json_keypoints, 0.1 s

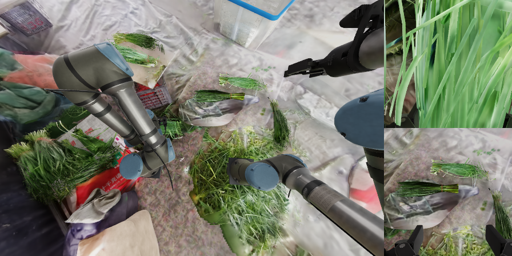R 376 -350 616, 47 2 -88, 4 -100 0, 88. L 300 326 24, 0 1 -100, -98 -21 -1, 87. Camera 51 9 946, 28 4 -96, 7 -100 -2
{"right": {"points": [319.4, -351.7, 721.7, 373.6, -296.0, 615.6, 377.7, -403.5, 615.9]}, "left": {"points": [299.1, 325.3, 144.4, 247.3, 314.8, 24.1, 352.0, 337.1, 24.7]}}

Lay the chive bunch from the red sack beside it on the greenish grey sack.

{"right": {"points": [319.4, -351.7, 721.8, 373.6, -296.0, 615.7, 377.8, -403.5, 615.9]}, "left": {"points": [299.4, 324.6, 145.1, 266.5, 318.2, 25.1, 332.2, 332.3, 25.1]}}
